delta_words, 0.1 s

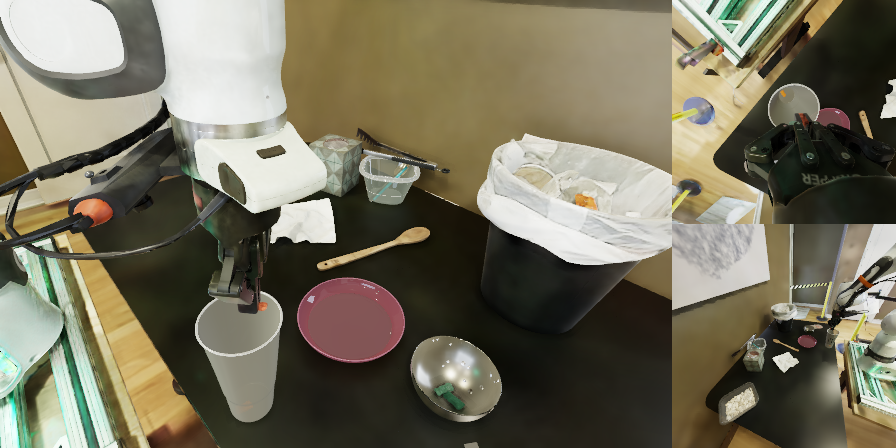R -84 298 285, -2 100 2, 8 -2 100, 10. Camera 497, 3 56 83, 100 -5 0

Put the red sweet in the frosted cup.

R left 10 up 3 near 12 tipnear 1 ccw 1 tipright 1 close 10
